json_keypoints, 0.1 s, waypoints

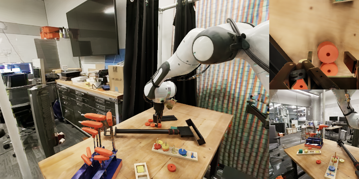R 606 -230 21, 1 0 -100, -29 96 0, 55. Camera 135 456 475, 69 -68 -24, -71 -70 -3
{"arm": {"points": [605.3, -230.4, 141.3, 617.4, -266.3, 21.4, 595.5, -194.6, 21.1]}}

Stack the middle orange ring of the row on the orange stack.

{"arm": {"points": [604.1, -229.4, 160.9, 614.8, -264.4, 40.7, 593.7, -192.9, 41.1]}}
